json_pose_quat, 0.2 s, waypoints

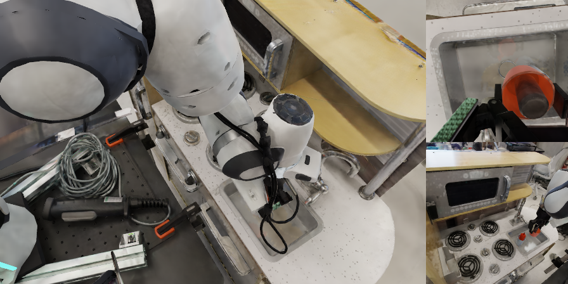R 545 -138 92, -3 1 -100, 3 100 1, 57. Camera 266 -373 883, 26 46 -85, 87 -50 0
{"arm": {"position": [0.545, -0.138, 0.092], "rotation": [0.016, -0.016, -1.000, -0.003], "gripper": 0.057}}

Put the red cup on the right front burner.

{"arm": {"position": [0.547, -0.094, 0.099], "rotation": [-0.002, -0.012, -1.000, 0.001], "gripper": 0.018}}
